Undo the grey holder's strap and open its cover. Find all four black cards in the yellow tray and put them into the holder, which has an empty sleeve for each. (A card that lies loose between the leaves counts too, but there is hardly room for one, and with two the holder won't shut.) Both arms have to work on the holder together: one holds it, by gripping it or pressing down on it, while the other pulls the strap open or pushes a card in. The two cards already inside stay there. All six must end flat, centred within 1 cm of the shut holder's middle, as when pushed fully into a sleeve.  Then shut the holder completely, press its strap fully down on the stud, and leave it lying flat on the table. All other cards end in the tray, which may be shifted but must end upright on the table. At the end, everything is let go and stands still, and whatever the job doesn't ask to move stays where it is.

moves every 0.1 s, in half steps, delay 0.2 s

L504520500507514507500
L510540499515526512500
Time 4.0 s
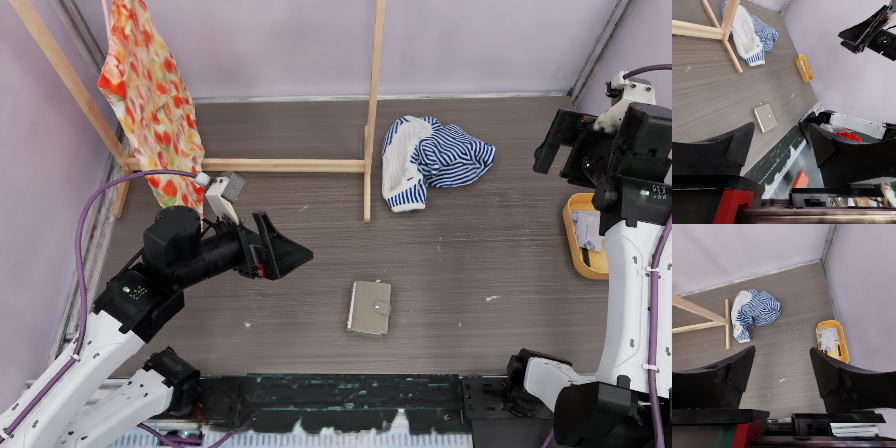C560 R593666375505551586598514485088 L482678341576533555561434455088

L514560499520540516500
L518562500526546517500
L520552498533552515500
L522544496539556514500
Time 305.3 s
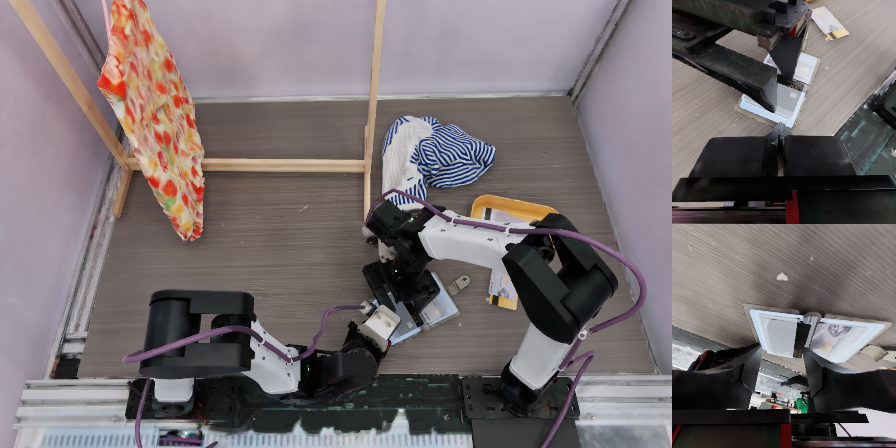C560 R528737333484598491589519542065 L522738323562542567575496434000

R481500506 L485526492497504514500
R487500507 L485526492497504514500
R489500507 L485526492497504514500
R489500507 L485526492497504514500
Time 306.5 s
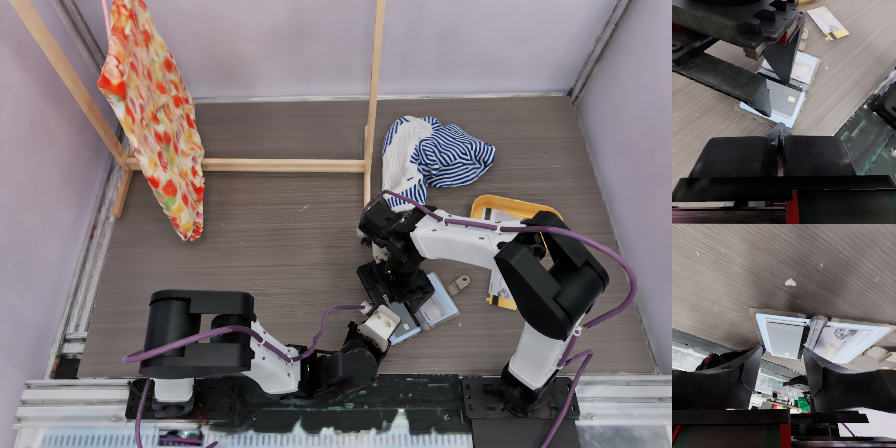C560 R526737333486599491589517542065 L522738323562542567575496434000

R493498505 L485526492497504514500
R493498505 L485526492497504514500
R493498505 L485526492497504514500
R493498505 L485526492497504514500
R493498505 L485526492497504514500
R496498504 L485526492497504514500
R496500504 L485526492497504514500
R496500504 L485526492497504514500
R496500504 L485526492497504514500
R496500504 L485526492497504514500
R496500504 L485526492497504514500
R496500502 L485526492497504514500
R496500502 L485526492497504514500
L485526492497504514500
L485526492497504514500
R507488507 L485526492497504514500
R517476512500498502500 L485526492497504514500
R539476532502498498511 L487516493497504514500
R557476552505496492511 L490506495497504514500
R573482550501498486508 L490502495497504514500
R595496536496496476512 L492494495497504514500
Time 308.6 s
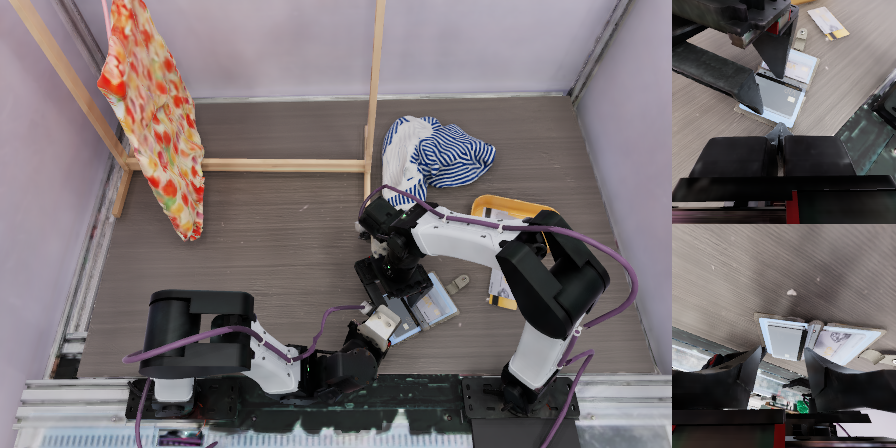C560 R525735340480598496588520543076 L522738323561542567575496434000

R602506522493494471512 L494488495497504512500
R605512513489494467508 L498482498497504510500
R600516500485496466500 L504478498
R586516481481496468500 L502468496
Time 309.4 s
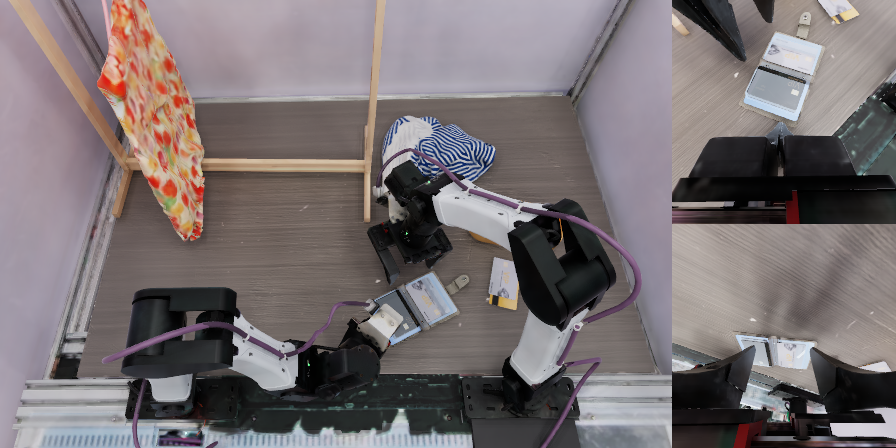C560 R533733354482598505589514544087 L518738322557551564573503432000

R559512456478498476500 L505456488502500484500
R555512457480500478500 L503454488502500484500
R544508460482500482500 L503452488502500482500
R532504463485500486500 L507452489502498480500
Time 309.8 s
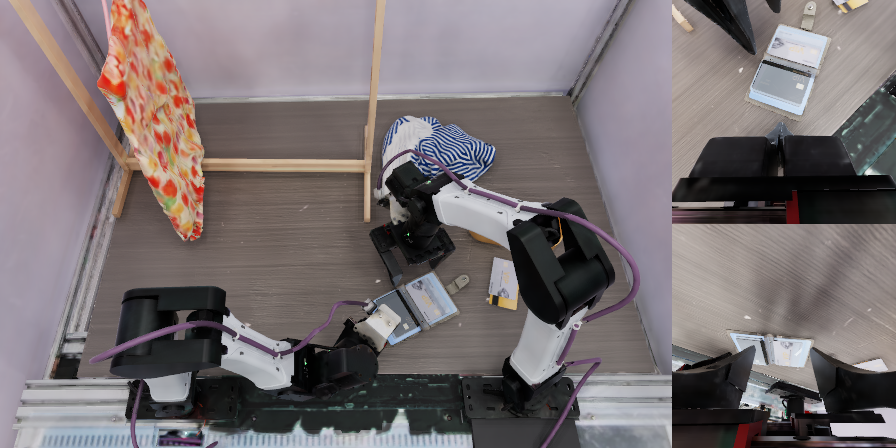C560 R536734354486599503589511545087 L516738322556553564573505432000

R522504466487500491500 L513452491502498478500
R515504473489500493500 L521452494502498478500
R510504481492500497500 L524452496502498478500
R505506486 L526452497502498478500
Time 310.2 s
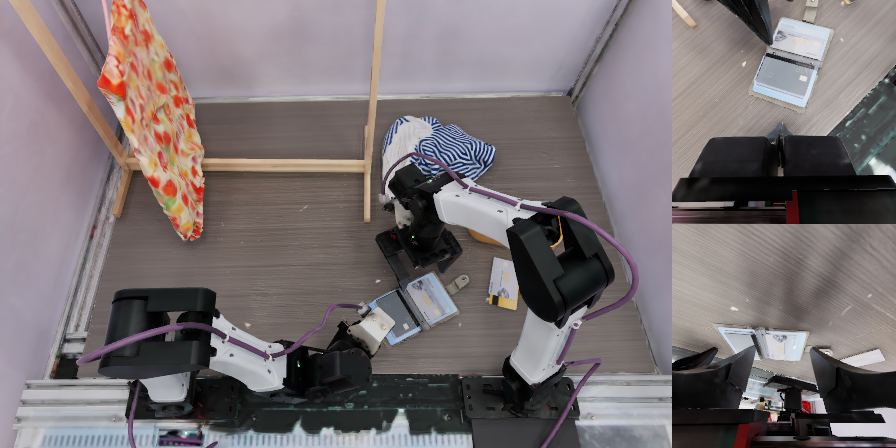C560 R540734351491600498589508545087 L513738321555554564573507431000

R503504492 L526452497502498478500
R498502496 L526452497502498478500
R496500502 L526452499500498476500
R496500504 L526456501500496478500
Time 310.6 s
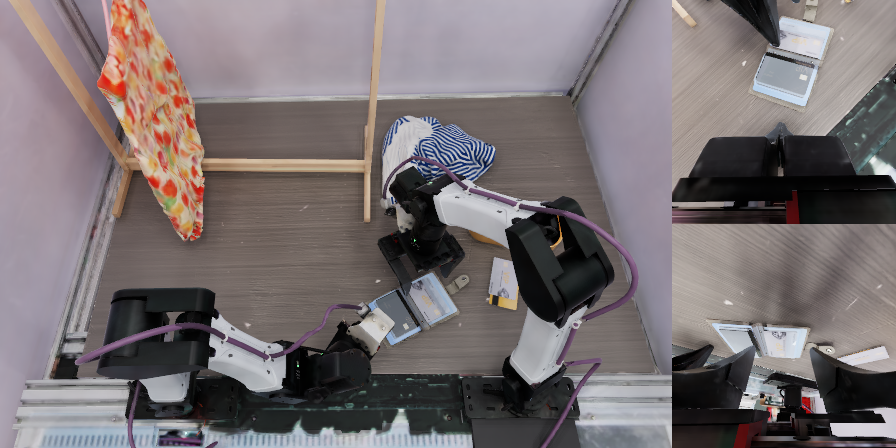C560 R541735349493600496589508544087 L513738320555554564572507431000

R498500504 L522466504502496482500
L518478504501498486500
L516486502501498490500
L512492501501500494500
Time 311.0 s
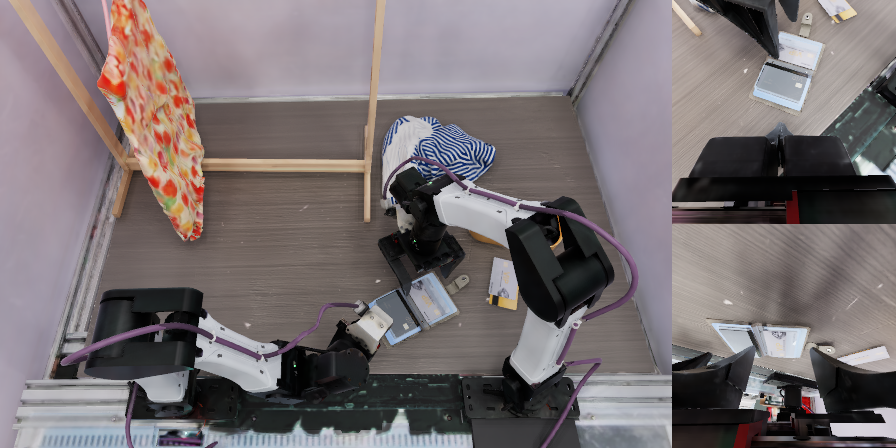C560 R541735349493600496589508544087 L514733321558549565573502432000

L506496501
L504500498
hold
hold
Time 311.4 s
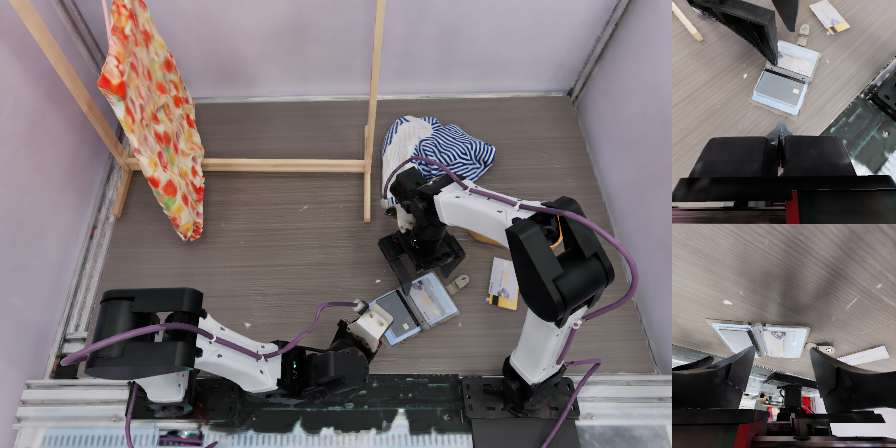C560 R541735349493600496589508544087 L516732321560547565574500433000

hold
R500508500
R500516502
R500522502
R497518506
R497520508
R497520510
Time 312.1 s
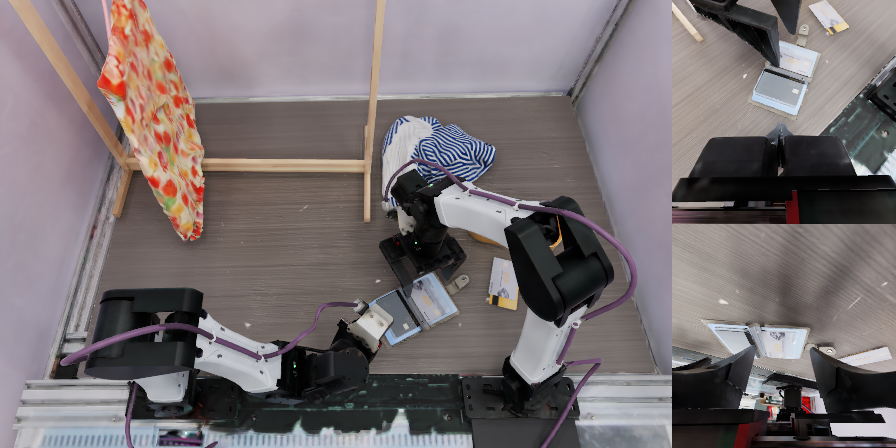C560 R542736348494600495589508544087 L516732321560547565574500432000

R497518508
R497518508
R495518508
R495514508
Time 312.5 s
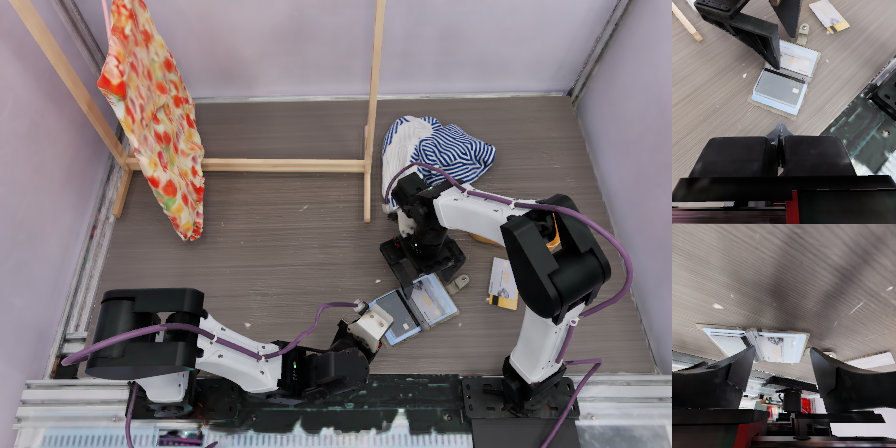C560 R542738348494600495589508544087 L516732321560547565574500432000

R495510508
R495506506
R495504506
R495504506
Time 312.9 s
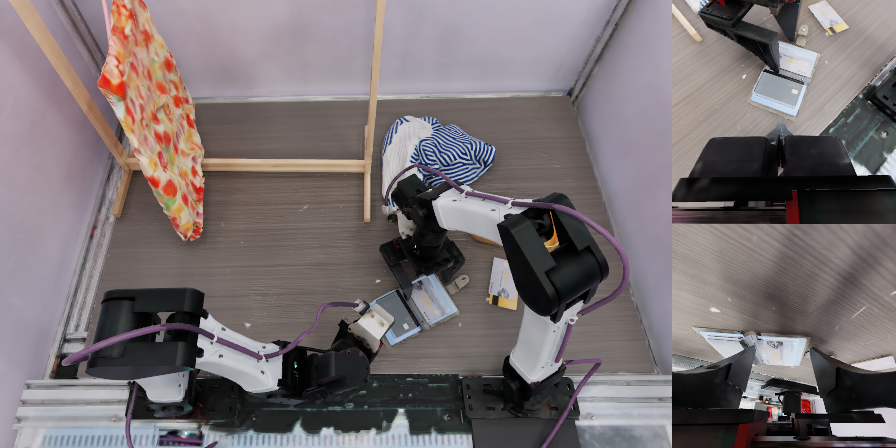C560 R542740349494600495589508544087 L516732321560547565574500432000

R495504506
R496504504
R496504504
R498504504
R498504504
R498504504
R498504504
R498504504
R498504504
R498504504
R498504504500500500477
R498504504500500500477
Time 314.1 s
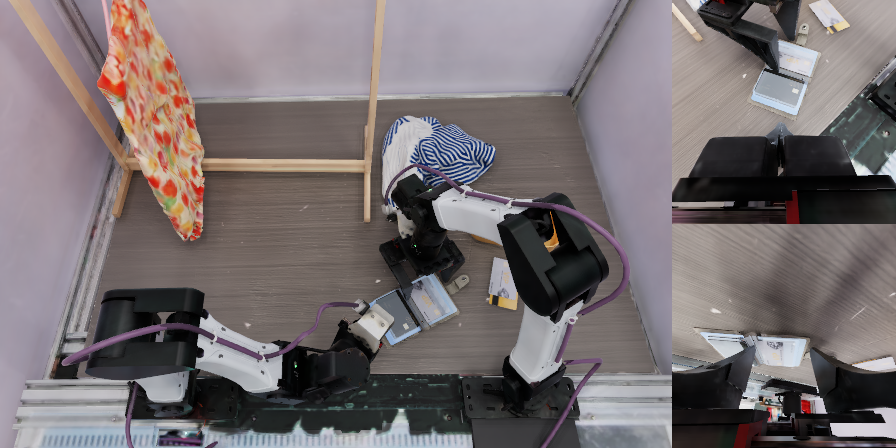C560 R542740349493600495589508544087 L516732321559548565574500432000

R494502501500500502483
R490502499500500504494
R490502499500500504494
R490500499500500504495
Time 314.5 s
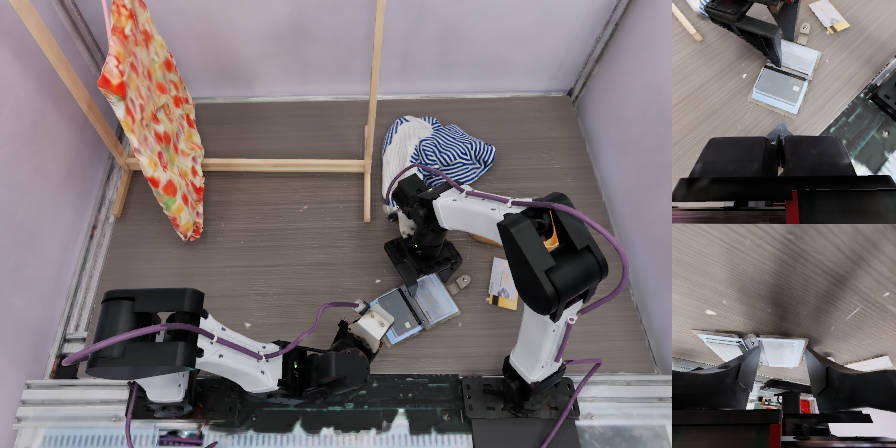C560 R543740350495600496589506544070 L516732321559548565574500432000

R488500499500500504505
R488500499
R490500499
R488500499
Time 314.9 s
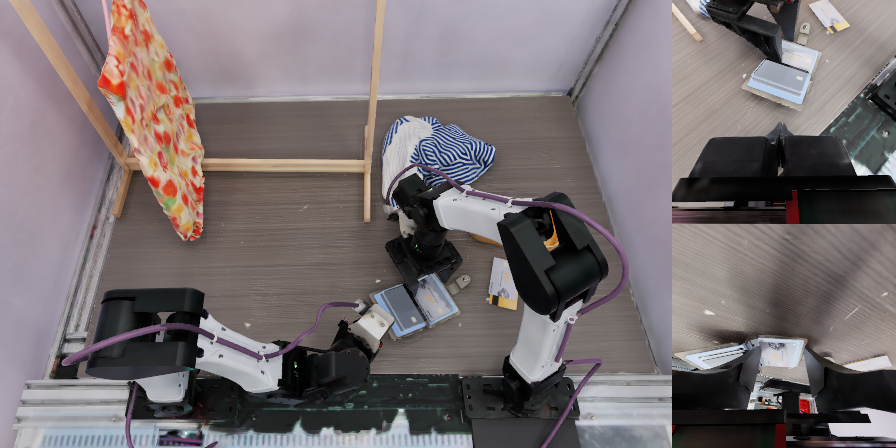C560 R543740350495600496589506544067 L516732321559548565574500432000

R488500499
R488500499
R490500499
R490500499
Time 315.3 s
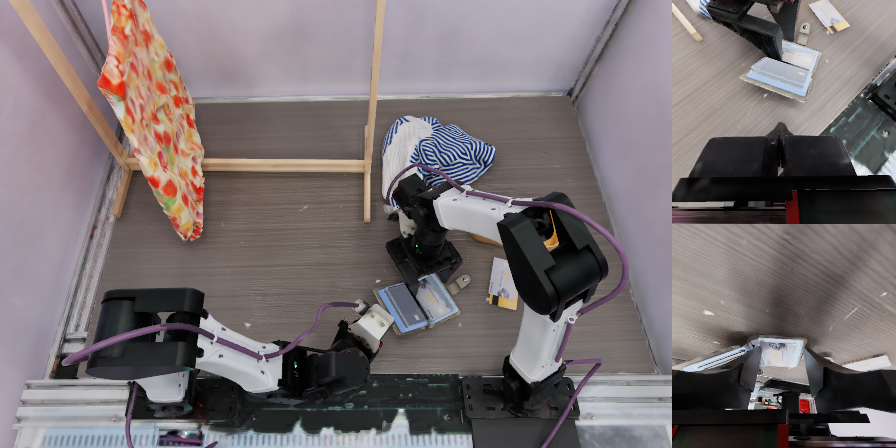C560 R543740350495600496589506544067 L516732321559548565574500432000

R488500499
R488500499
R488500499
R488500499
R490500499
R490500499 L515502512
R488500499 L528504523
R488500499 L541504532
R488500499 L544502539
R488500499 L535496532
R490500499 L534488525501502494500
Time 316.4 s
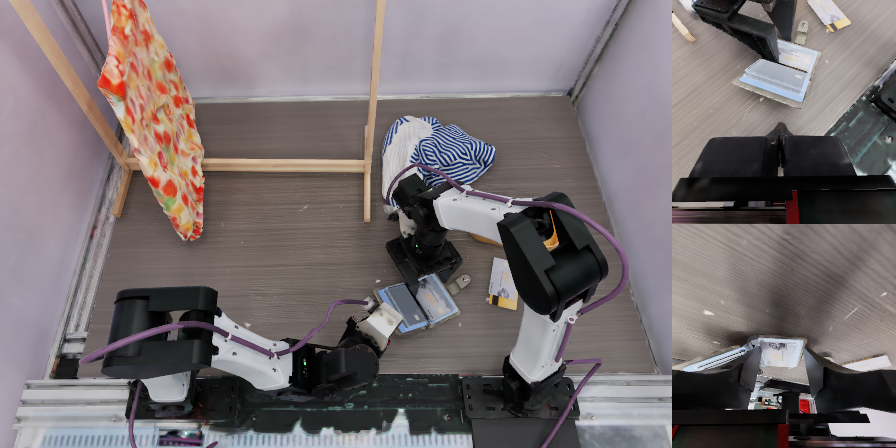C560 R543740350495600496589506544067 L519734322559549564573501432000

R490500499 L528484521501502494500
R488500499 L528480523501502494500
R488500499 L522486520
R488500499 L518482518
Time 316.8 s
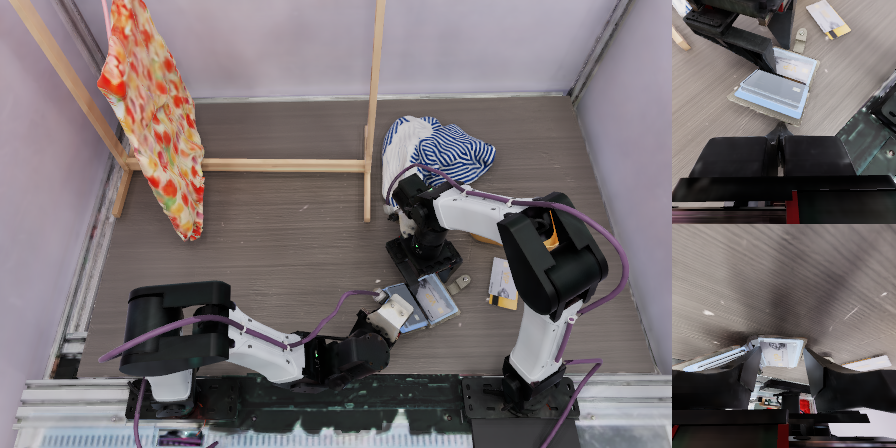C560 R543740350495600496589506544067 L524733325559549564573501432000

R488500499 L520476518
R488500499 L516478518
R488500499 L511484515
R488500499 L501494512
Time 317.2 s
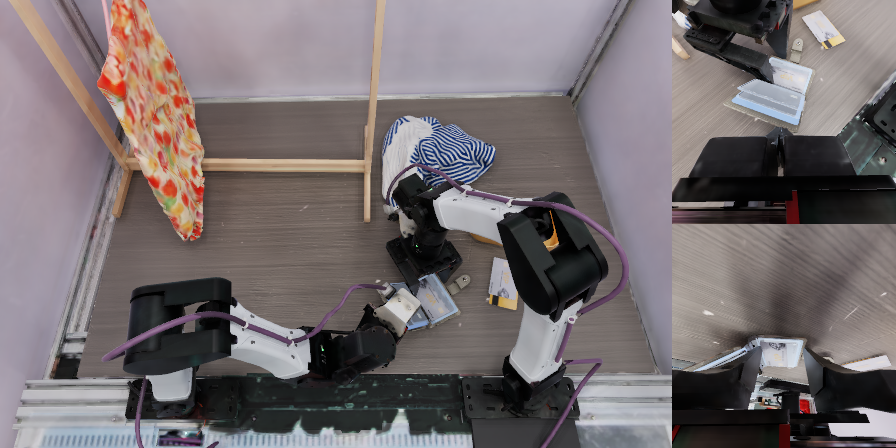C560 R543740350496600496589506544066 L528730327561548563573499431000

R488500499 L495498510
R488500499 L497498510
R488500499 L497496510
R488500499 L497496510
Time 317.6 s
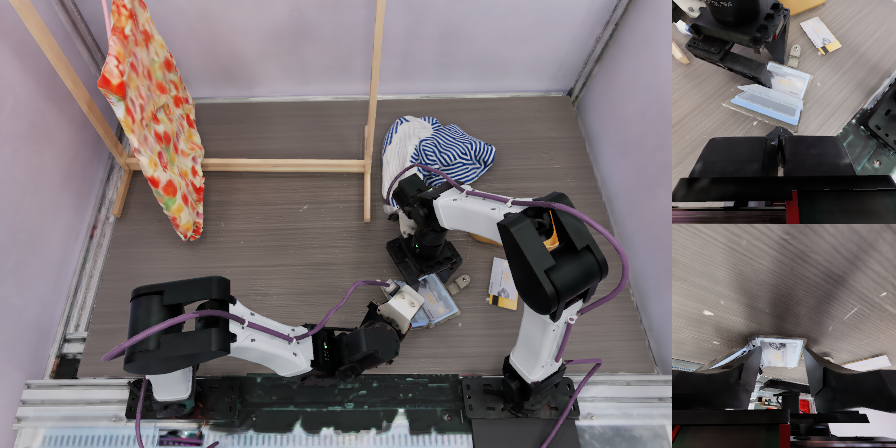C560 R543740350496600496589506544066 L528730327561548563572499431000

R488500499 L499496506
R488500499 L500494502
R488500499 L502494500
R488500499 L502496500
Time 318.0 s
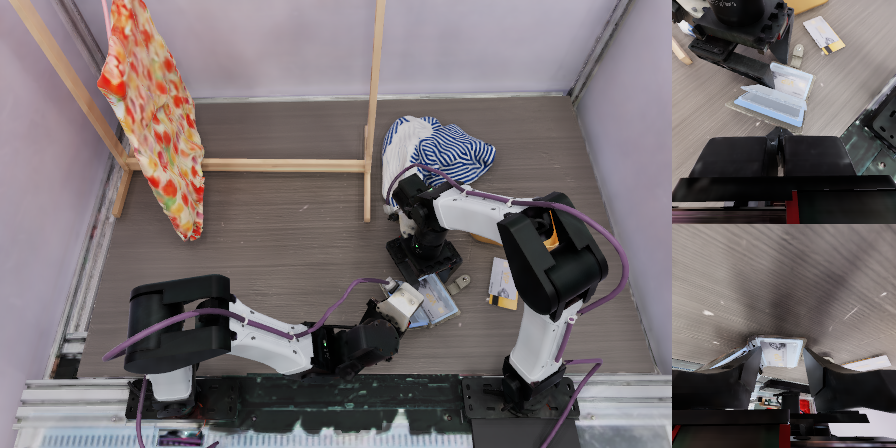C560 R543740350496600496589506544066 L528730329560548564573500431000

R488500499 L502494500
R488500499 L502494500
R488500499 L502496500
R488500499 L502496500
R488500499 L502496500
R488500499 L502496500
R488500499 L502496500
R488500499500500504514 L502496500
R488500499500500504507 L502496500
R490500499 L502496500
R498502504 L500496500
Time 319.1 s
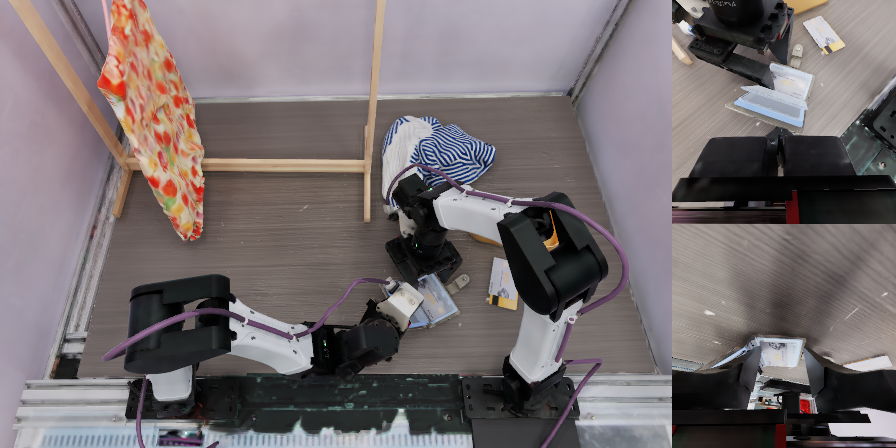C560 R542740349494600495590507544076 L528730329560548564573500431000

R496502502
R496502502
R496502502
R504482504
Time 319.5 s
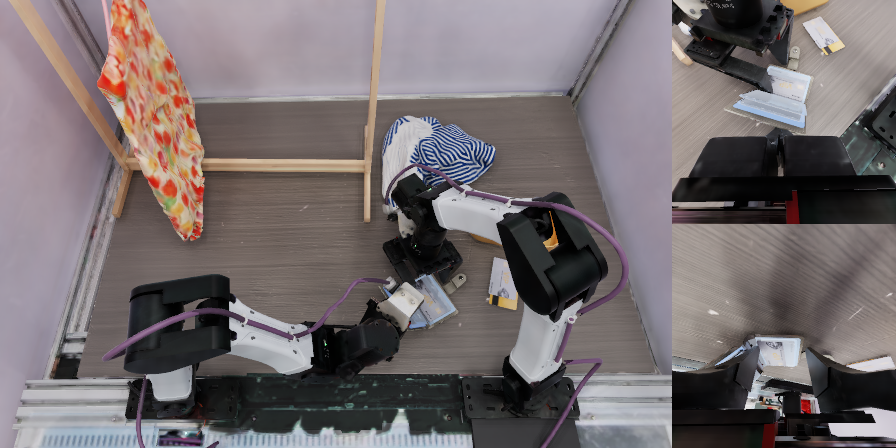C560 R542740349494600496590507544074 L528730329560548564573500431000

R512464505
R533446511500500502490
R555428516500500502490
R557426518502500500493
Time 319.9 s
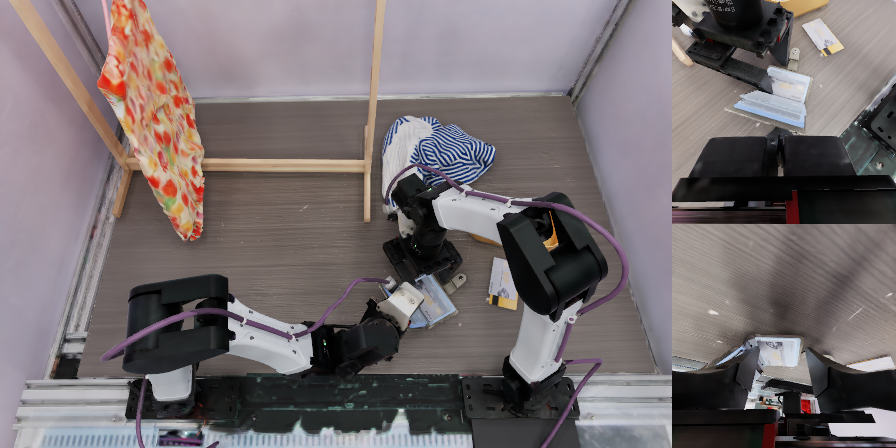C560 R542740349494600495589508544072 L528730329560548564573500431000

R570430521504498502480
R577440516501494506481
R585458515495492512464 L515486508
R593470515492494515476 L533470515
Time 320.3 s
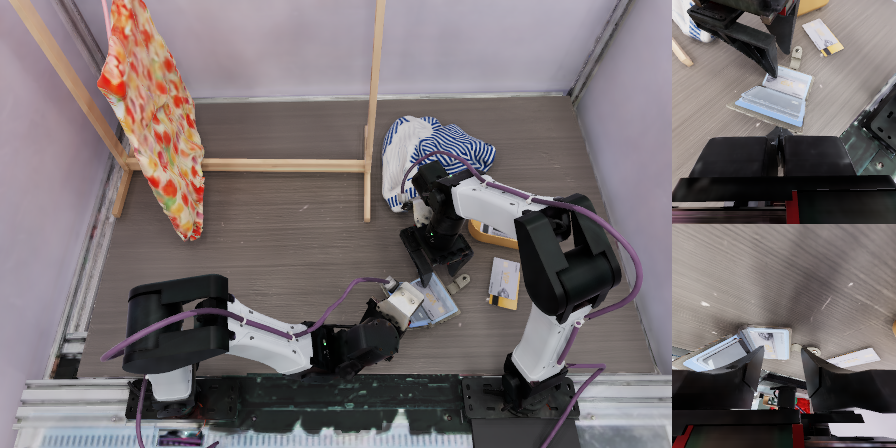C560 R549736352489599495590512541053 L528730329560548564573500431000

R585478513492490519461 L552462525
R579484512492488521476 L563464532
R554484505492486515487 L559492532499502506500
R530482497495486508500 L555526530499502514500
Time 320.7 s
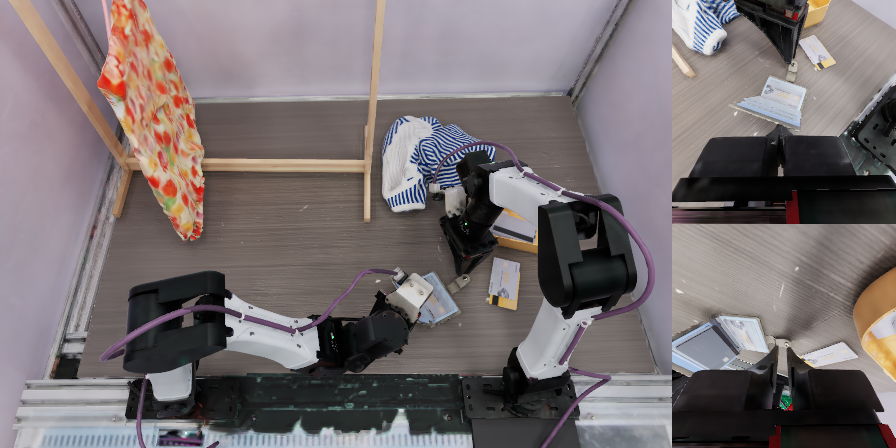C560 R562735356480598492590521538007 L534723331562545565573497432000

R511476493498488502500 L544562521498504518500
R503472492498490500500 L539576516498504520500
R505472492498492498500 L532578505496504516500
R505472492496494498500 L530570501497502512500
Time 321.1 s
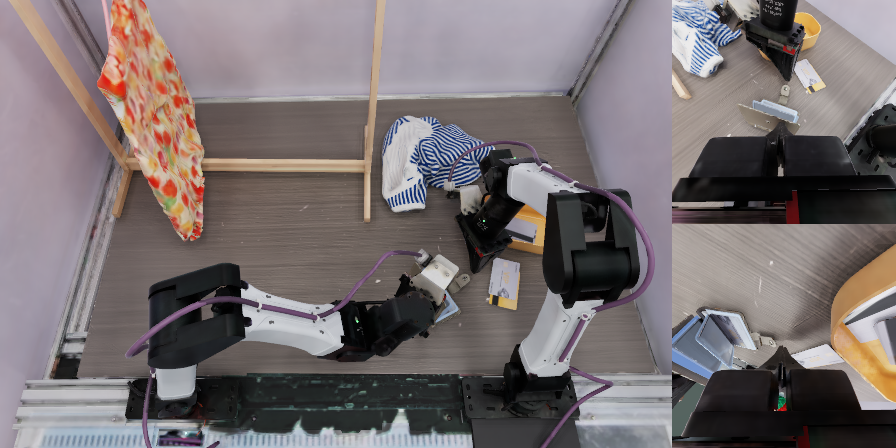C560 R567736357475596490587527540000 L545721337562544565573497432000

R505476492 L522554498499502508500
R505480492 L516548498499502506500
R505488490 L514542497
R505490494 L516540498
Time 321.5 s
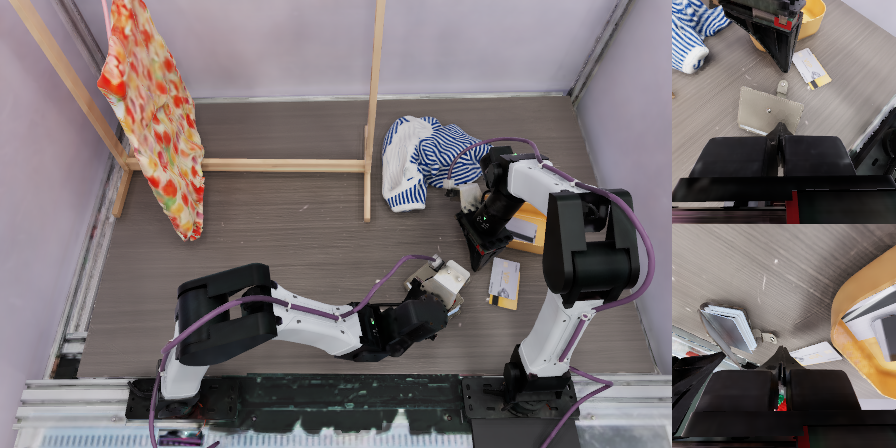C560 R567734357475596488586528542000 L547727337560547564573499432000

R504494500 L517534496
R504496504 L513534495
R502498504 L511534495
R502500504 L511536495
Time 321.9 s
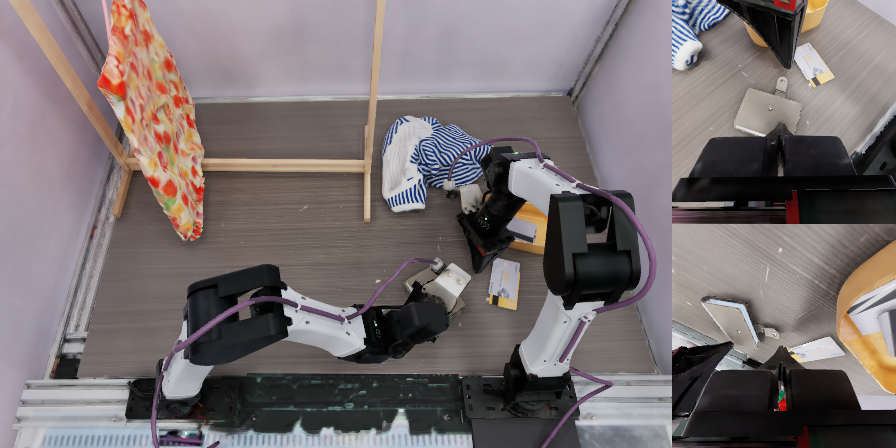C560 R567733356475596487586528542000 L548731337560548564573500432000

L509540495
R500502504 L507538495
R500502504 L505532494
L505528494
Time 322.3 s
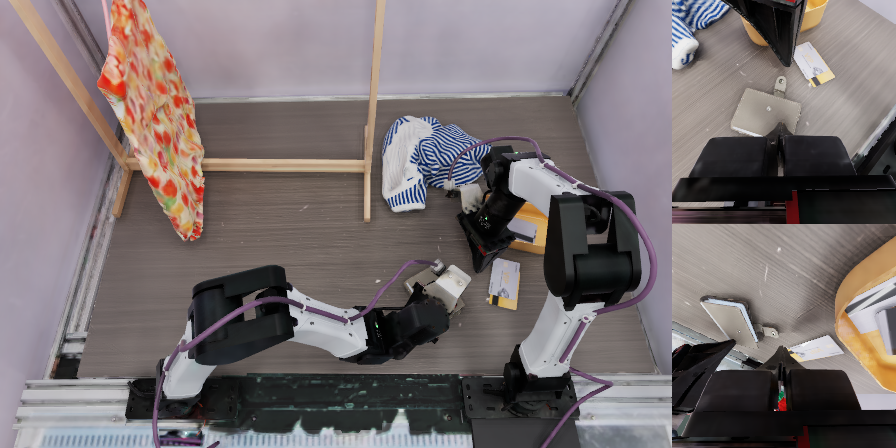C560 R568733356476596487586527542000 L549732337560547564573499432000

L503526494
L503528494
L501528494
L501526494
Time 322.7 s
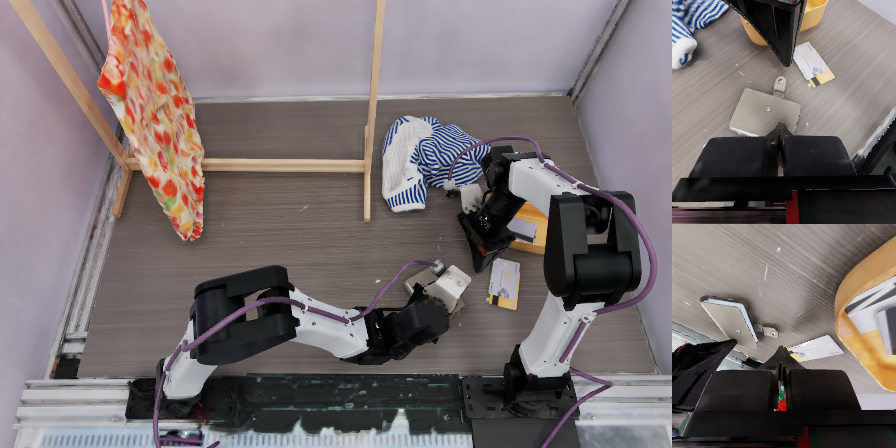C560 R568733356476596487586527542000 L549733337561546565573499432000

L499526494499502506500
L495526493497502508500
L490526495497502510500
L488524495497502510500
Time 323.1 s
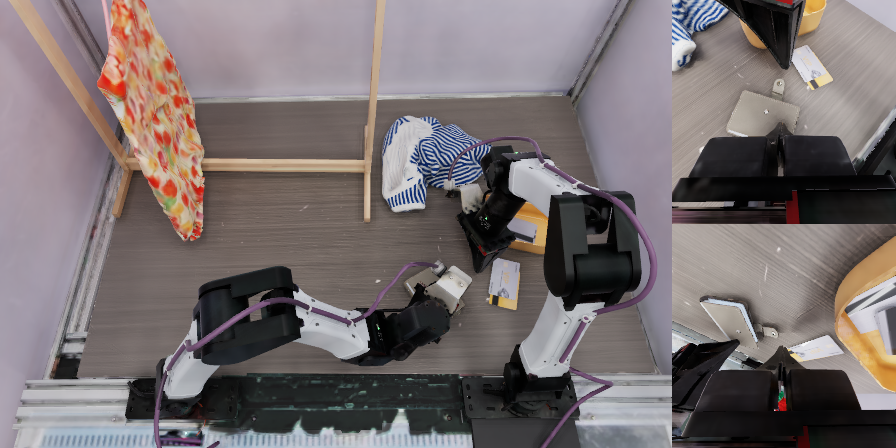C560 R568733356476596487586527542000 L551733338562544565573498432000

L488524495497502510500
L489524493497502510500
R498520504500498500500 L488522495497500510500
R497538510500494500500 L488524495497500510500
R495548508 L488524495497500510500
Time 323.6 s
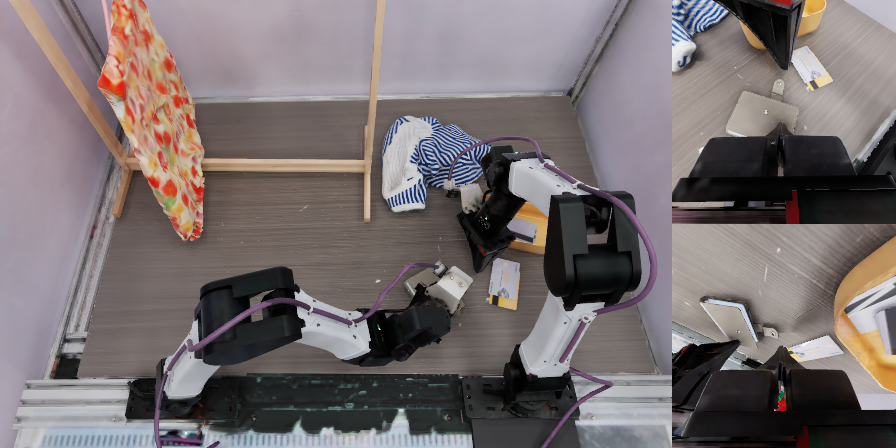C560 R568733356476596487586527542000 L551733338561544566574498432000

R494556497 L486524495497502510500
R497546490494496499500 L486524495497502510500
R500534484494498499500 L486524495497502510500
R502528478492498499500 L486524495495502510500
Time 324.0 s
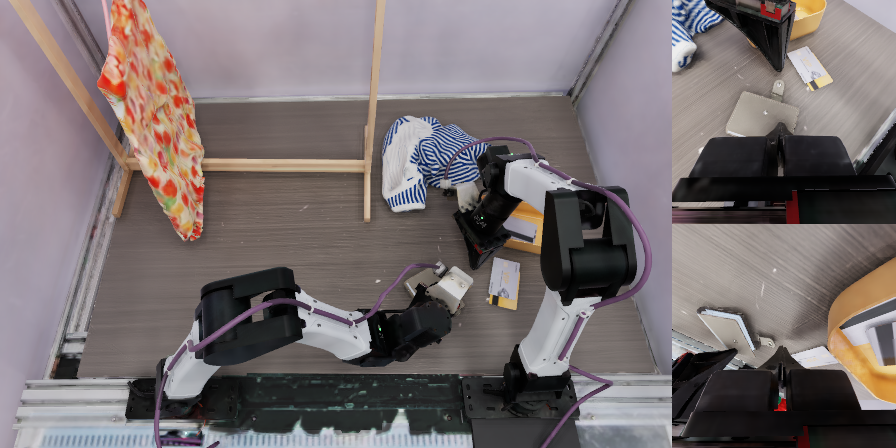C560 R567736359476597490586526544000 L551733338561544566574498433000

R503526474490498499500 L486524495495502510500
R499524470488498499500 L486524495495502510500
R495524465488498499500 L489520493497502508500
R491520467488498499500 L489520493497502508500
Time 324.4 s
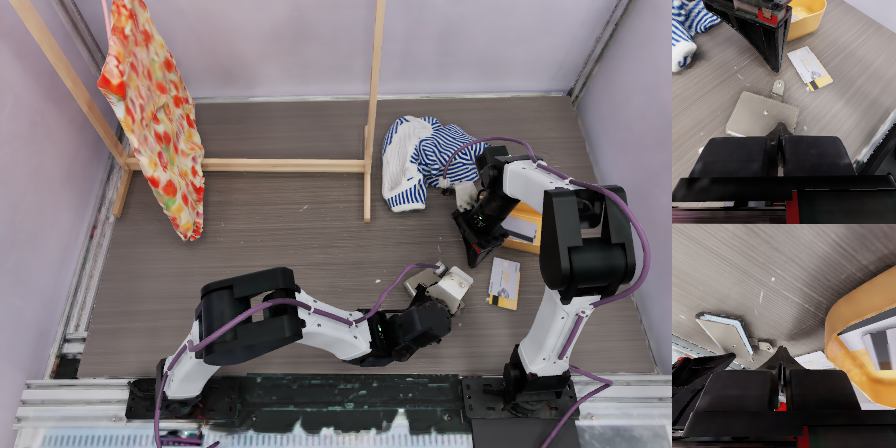C560 R566737360476597492586525545000 L551733338561544566574498433000

R489516473490500499500 L489520493497502508500
R483502472492502499500 L488520495497502508500
R479490470492502499500 L488520495497502508500
R473480467492502499500 L488520495497502508500
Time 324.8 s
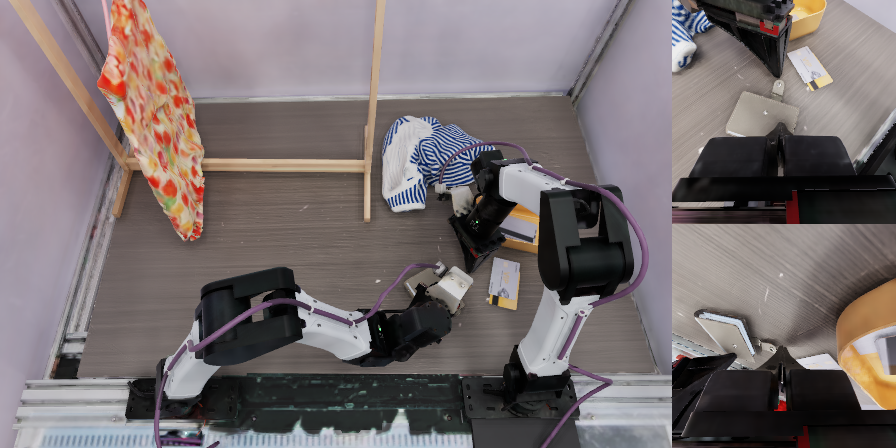C560 R565738358476597490585526546000 L551733338561544566574498433000

R471470467494504501500 L488520495497502508500
R459464464494506503500 L488520495497502508500
R450462457491506507500 L488520495497502508500
R441466452489506509500 L488520495497502508500
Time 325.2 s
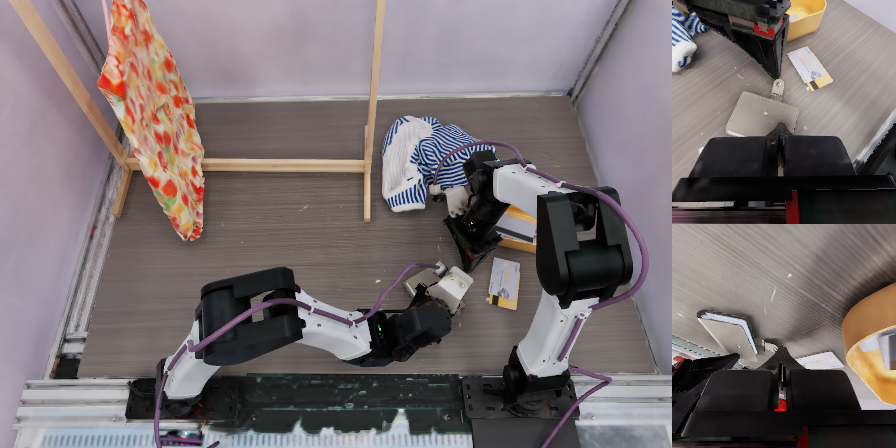C560 R563737358480598491585522548000 L551733338561544566574498433000

R435472447487506513500 L489520493497502508500
R441482450484508515500 L489520493497502508500
R439492448482508516500 L488520495497502508500
R439500448480508518500 L488520495497502508500
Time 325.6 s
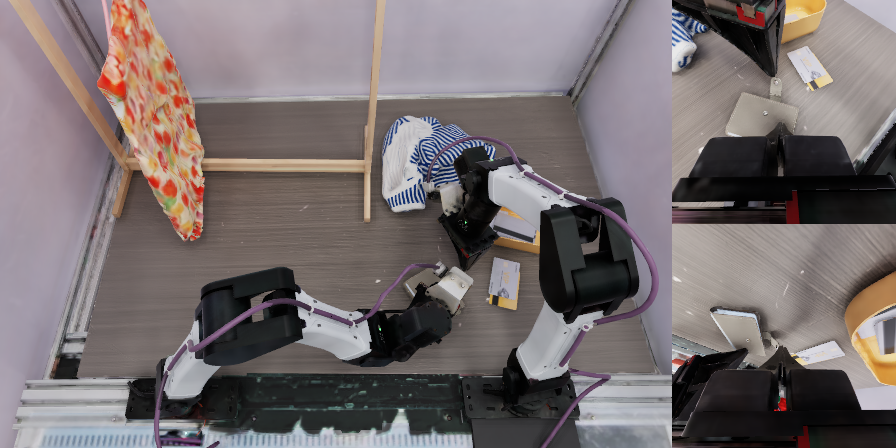C560 R560731356484599495585516549000 L551733338561544566574498433000

R441504448480508518500 L488520495497502508500
R458506454481506512500 L488520495497502508500
R478508464485508507500 L488520495497502508500
R483510468488506503500 L488520495497502508500
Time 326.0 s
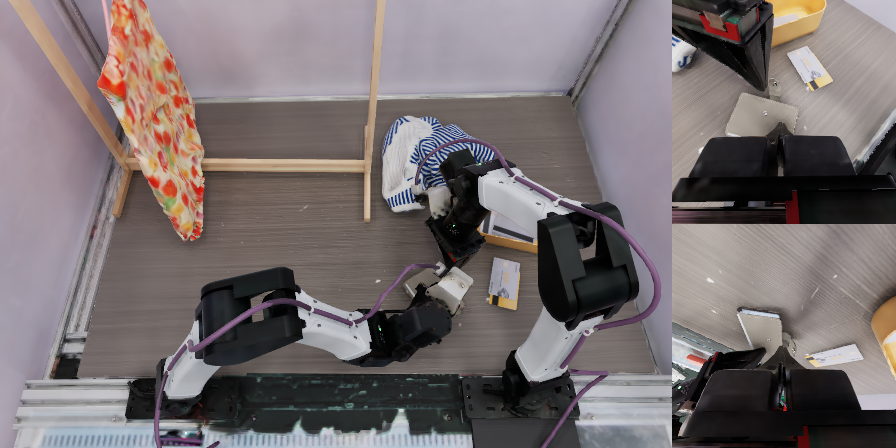C560 R552730352478597492584523548000 L551733338561544566574498432000

R483514468490504501500 L488522495497502508500
R483514468490504501500 L488520495497502508500
R486512475492504501500 L488522495497502508500
R492510481492504503500 L488522495497502508500
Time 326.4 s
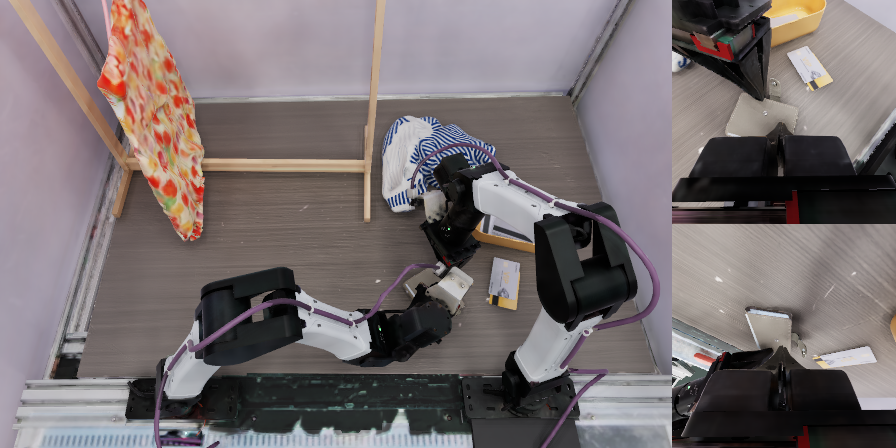C560 R550731350478597489585525547000 L551733338561544566574498432000

R495508485494504503500 L488522495497502508500
R497508486494504503500 L488522495495502508500
R497508486494504501500 L489522493495502508500
R499508486494504501500 L489522493497502508500
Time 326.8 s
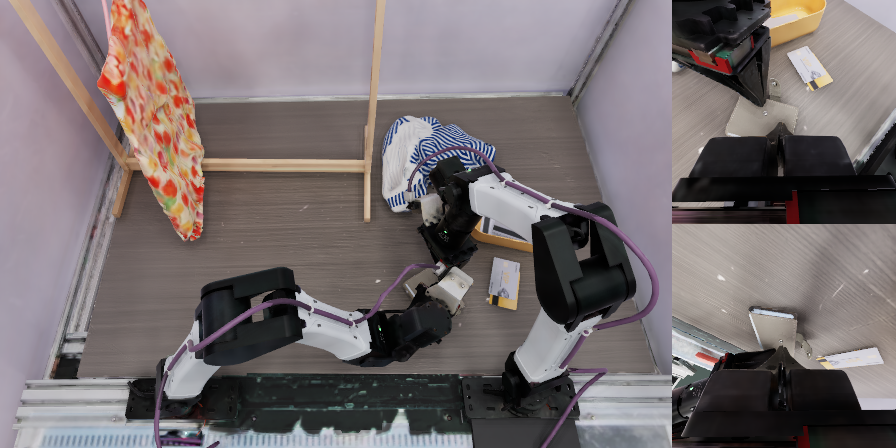C560 R549731349477597489585525547000 L551733338561544566574498432000

R499506488494504501500 L488522495497502508500
R499504492 L488522495497502508500
R498502496 L486522495497502508500
L488522495497502508500
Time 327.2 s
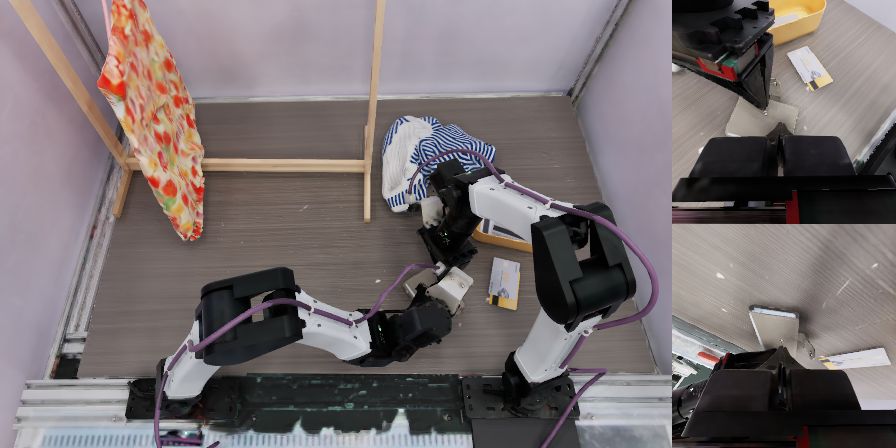C560 R549732348477596487585527545000 L551733338561544566574498432000

L488522495497502508500
L486522495497502508500
L488522495497502508500
L488522495497502508500
R513480509500494500500 L488522495497502508500
R524460517500488500500 L486522495495502508500
R547458531500488500500 L488522495495502508500
R567460549502490500500 L488522495497502508500
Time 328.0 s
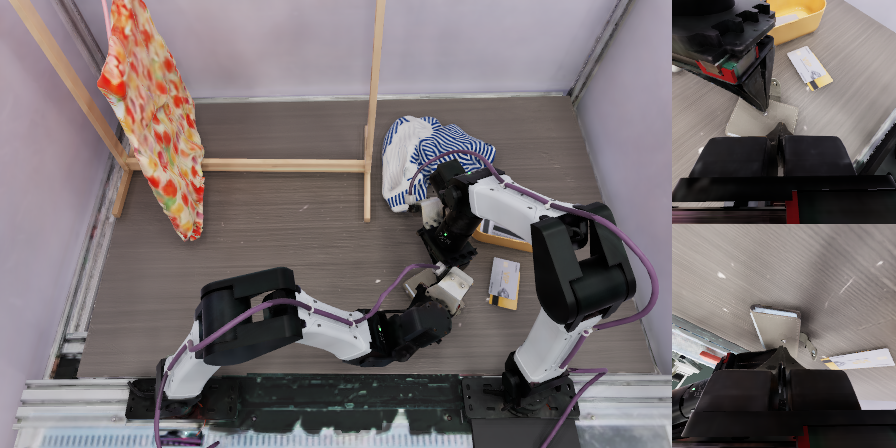C560 R549731347476596486585527545000 L551733338561544566574498432000

R558474538502492500500 L488522495497502508500
R555494530498492498500 L488522495497502508500
R550506525498490498500 L486522495497502510500
R538520524500490498500 L488522495497502508500
